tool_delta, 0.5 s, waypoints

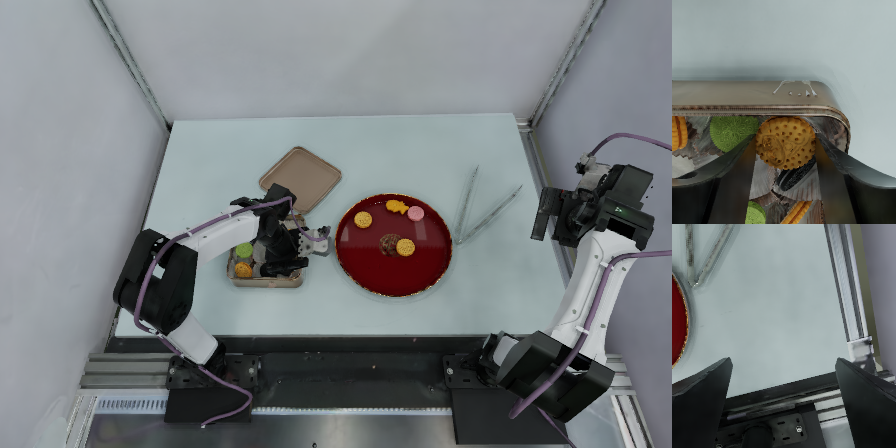R 427 738 397, 15 82 55, 96 0 -27, 85. L -146 914 428, 37 93 -1, -2 0 -100, 47. Camera 967, -3 86 51, 100 3 0

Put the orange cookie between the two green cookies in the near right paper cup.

R500500500500500500500 L509505499499503501489
